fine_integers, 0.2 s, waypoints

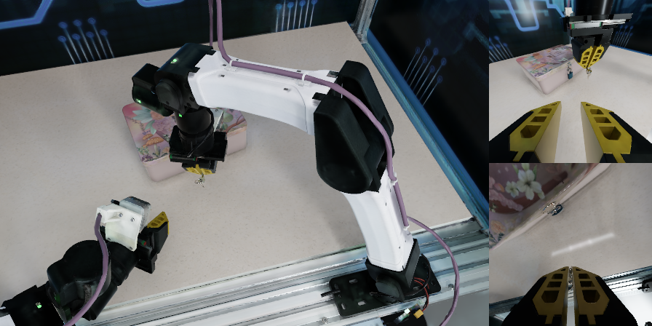R 272 -13 114, -3 1 -100, -34 -94 0, 4. L 196 89 117, 77 -55 -31, -58 -81 -1, 26. Camera -103 -8 702, 53 -13 -84, -23 -97 0
27220,-1276,11362,-30908,5444,517,386,19574,8942,11720,21811,-7094,15859,2632

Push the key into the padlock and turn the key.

26046,1363,11970,-30480,7522,806,0,19571,8953,11704,21814,-7095,15860,2700
